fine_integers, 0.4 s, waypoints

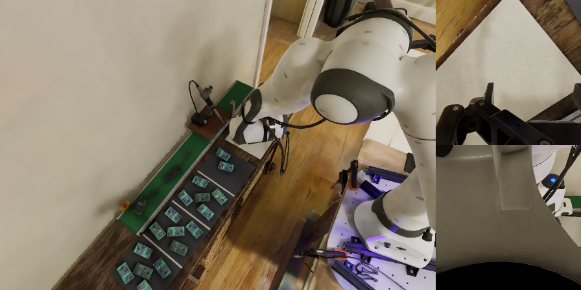R 508 -155 75, 12 -12 -98, 73 69 0, 88. Camera 311 430 993, 27 -43 -86, -85 -53 0
50789,-15548,7457,11769,27348,-994,8797

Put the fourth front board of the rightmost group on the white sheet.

52906,1173,5973,18444,23721,-1658,8800
